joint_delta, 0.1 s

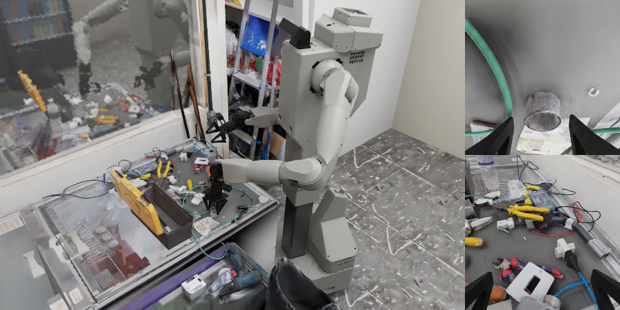R joints 30 -3 -2 126 -3 -26 1, 451 -239 148, 94 1 -34, 1 -100 0, 89. L joints 50 44 -80 -91 -44 -2 72, 575 191 24, 19 13 -97, -58 82 0, 51. Camera 976 1559 1307, -28 -78 -56, -94 34 0

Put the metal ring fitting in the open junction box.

R502500499498499503501499 L497497498505497500495498
